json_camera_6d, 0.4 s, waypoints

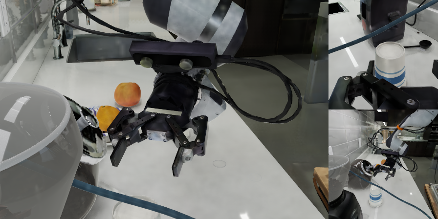R -29 81 502, -30 67 -69, -95 -10 31, 88. Camera 413, 0 -91 -41
{"arm": {"position": [-0.029, 0.081, 0.502], "rotation": [-0.137, -0.740, -0.659, -0.945, -0.102, 0.310], "gripper": 0.088}}

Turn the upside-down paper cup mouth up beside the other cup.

{"arm": {"position": [-0.015, 0.095, 0.496], "rotation": [-0.122, -0.709, -0.694, -0.937, -0.149, 0.317], "gripper": 0.088}}
